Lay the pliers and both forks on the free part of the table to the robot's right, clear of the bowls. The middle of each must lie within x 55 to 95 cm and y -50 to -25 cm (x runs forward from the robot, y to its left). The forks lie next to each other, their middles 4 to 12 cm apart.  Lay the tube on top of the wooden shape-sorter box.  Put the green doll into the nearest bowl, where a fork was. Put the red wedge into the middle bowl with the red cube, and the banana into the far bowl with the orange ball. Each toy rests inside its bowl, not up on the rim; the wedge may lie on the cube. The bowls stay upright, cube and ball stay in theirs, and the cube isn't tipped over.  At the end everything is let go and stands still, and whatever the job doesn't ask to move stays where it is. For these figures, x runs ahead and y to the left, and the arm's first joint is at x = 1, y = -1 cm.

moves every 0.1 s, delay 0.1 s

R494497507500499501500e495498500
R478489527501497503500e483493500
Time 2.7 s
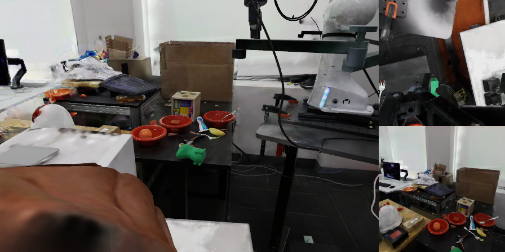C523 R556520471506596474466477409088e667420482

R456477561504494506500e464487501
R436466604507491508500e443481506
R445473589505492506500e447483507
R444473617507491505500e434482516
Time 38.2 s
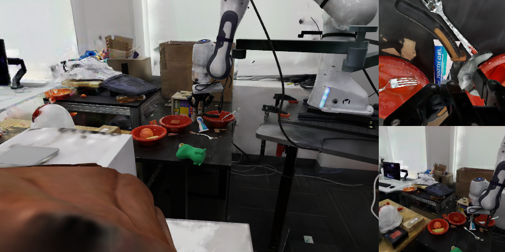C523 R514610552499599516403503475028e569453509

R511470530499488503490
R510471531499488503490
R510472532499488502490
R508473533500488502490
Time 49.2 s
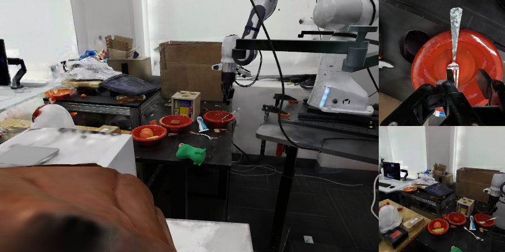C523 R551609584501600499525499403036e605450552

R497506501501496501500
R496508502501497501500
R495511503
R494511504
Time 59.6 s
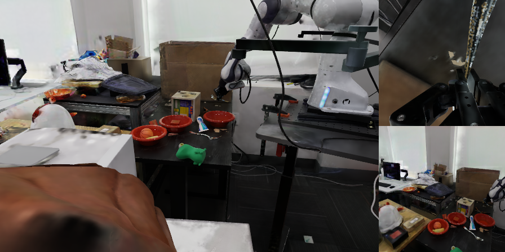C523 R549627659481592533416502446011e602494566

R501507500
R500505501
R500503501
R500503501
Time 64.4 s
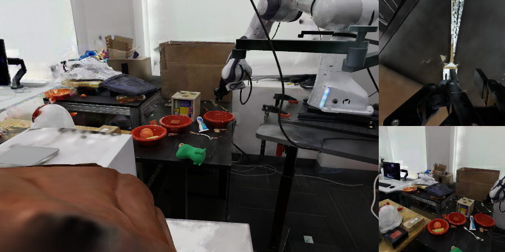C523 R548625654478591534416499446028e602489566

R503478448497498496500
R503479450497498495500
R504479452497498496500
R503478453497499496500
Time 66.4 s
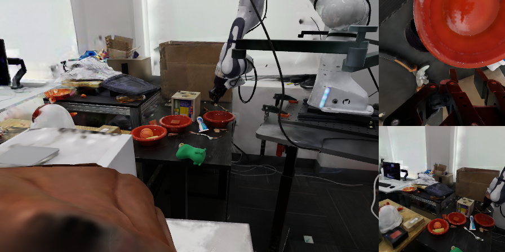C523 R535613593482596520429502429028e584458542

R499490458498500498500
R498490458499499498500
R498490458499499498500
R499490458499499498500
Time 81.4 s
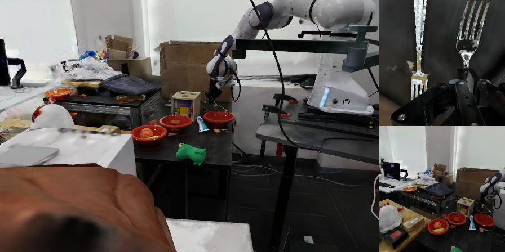C523 R536631650490598514420500441009e591499560

R501498498
R501498498
R501499498
R501499498
R501499498
R501499498
R501505499
R501510499
R500515500
R500517501
R499518502
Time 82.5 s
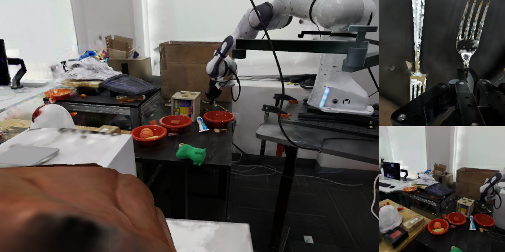C523 R536632650490598514420500440009e591499560

R499517503
R499517504
R499515504
R499511503
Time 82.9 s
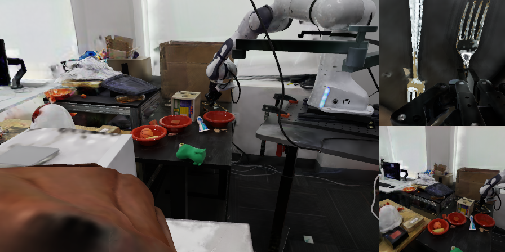C523 R536635649490598514420500440009e591502560

R500507502
R500504502500500500518
R500503502500500500518
R500503502500500500518
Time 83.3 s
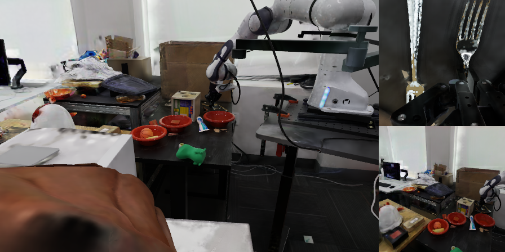C523 R536637649490598514420500440014e591504560

R500503502500500500508
R500503502
R500503502
R500503502
R500503502
R500503502
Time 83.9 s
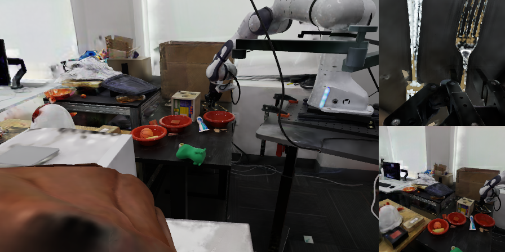C523 R536637650490598514420500440027e591504559

R501503501
R501502501
hold
hold
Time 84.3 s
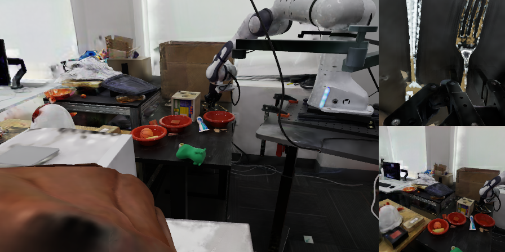C523 R536638650489598514420500440027e591505559

hold
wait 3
R503487495
R506474490
R508461482
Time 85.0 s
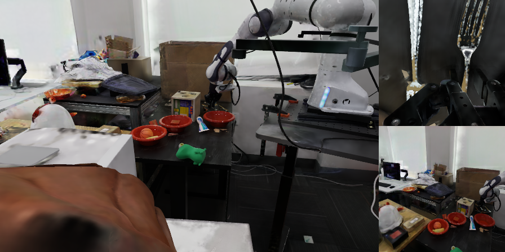C523 R536637650490598514420500440027e591504560

R509449474499502500500
R507446467
R505446461499503499500
R503449458499504499540
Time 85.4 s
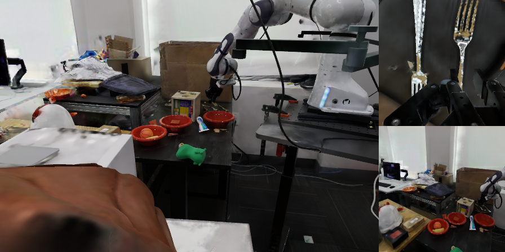C523 R537627648489598514419500441027e590493559

R504452457500505499540
R505454458500506499540
R507454459500507499534
R507454460501507499525
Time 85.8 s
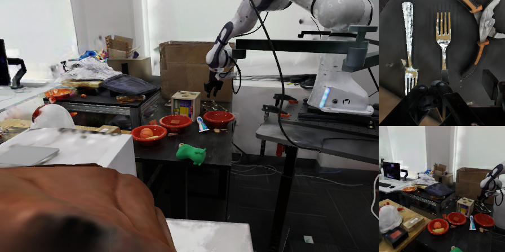C523 R535616640490599513418499442053e588478556

R507454460501507499516
R506456458501507500506
R505458456501507500500
R504464454501508500500
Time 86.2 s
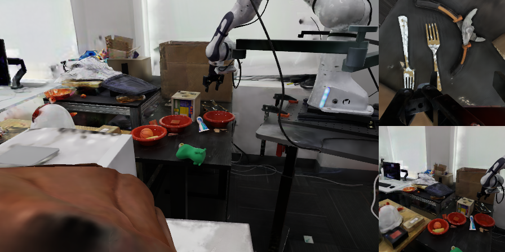C523 R534605632491599513416500446073e587466550

R503469452501508500500
R501478450501509500500
R500485449501509500500
R501492449502509500500
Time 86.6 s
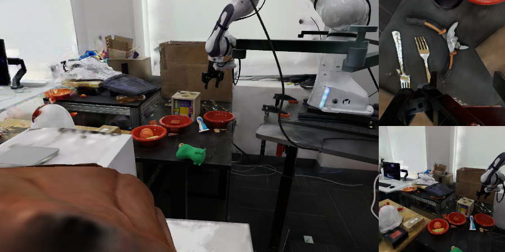C523 R532599622492599513413500451073e585457543

R501496449502509500500
R501499450502509500500
R501499450502509501500
R501499451502509501500
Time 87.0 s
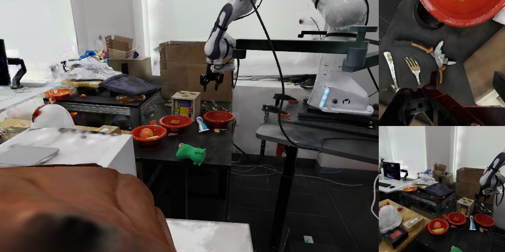C523 R530600609494599514410500457073e581454536

R501499451502509501500
R501499451502509501500
R500498452502509501500
R500499452502509501500
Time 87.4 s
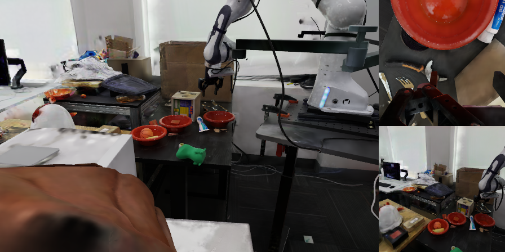C523 R528603597495599514407501463073e577453530

R501499452501509501500
R501499453501509501500
R501499453502509501500
R501500454502509502500
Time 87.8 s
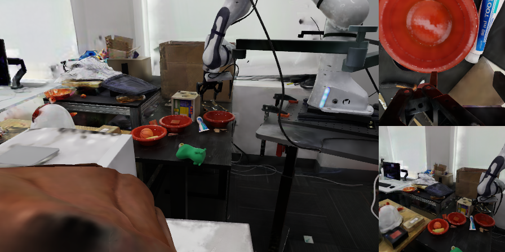C523 R526606584497599514405501469073e573453523

R501501454502509502500
R501502454502509501500
R501503456502509501500
R500505457503509501500
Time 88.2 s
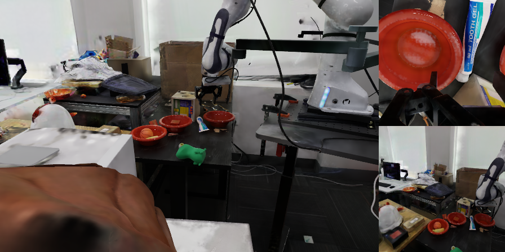C523 R524608571497599514403501476073e570453515

R499508458503509501500
R497512461503508501500
R495514466503508501500
R497511476504506501500
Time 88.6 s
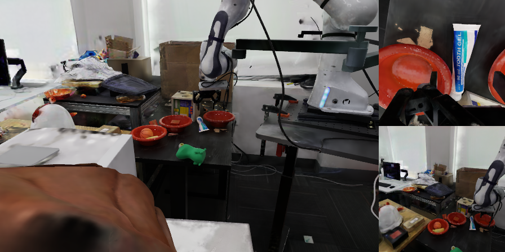C523 R521611559498599514402501482073e567454507

R497510482504506501500
R496509486503505501500
R495509488503505502500
R495508490503505502500
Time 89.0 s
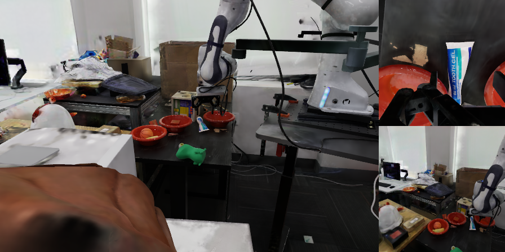C523 R520614552499599515401501486073e565457501

R497506493503504502500
R500506496503503501500
R503506498502503501500
R504507500502502501500
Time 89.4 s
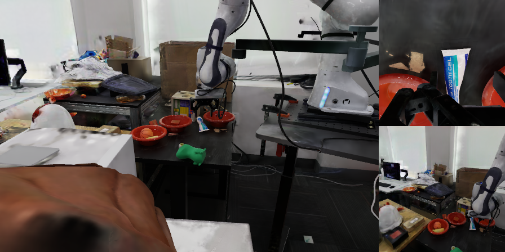C523 R518617550500599515401501488073e563459499

R505508500502502502500
R505509499502502502500
R504507499502502502500
R503505498501502502500
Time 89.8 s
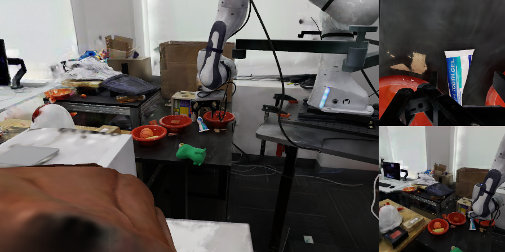C523 R520619550500599516401502488073e563461499

R501502497501502502500
R500500497501502503500
R500500497501502503500
R500500497501502503500
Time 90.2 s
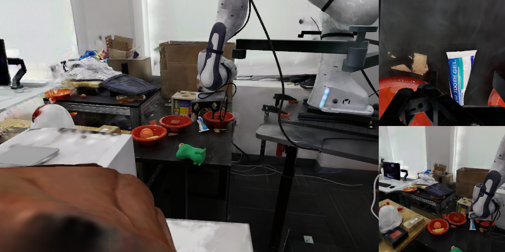C523 R520619550500599517401502488073e562461499

R502500497
R504500498
R504499498
R503499499
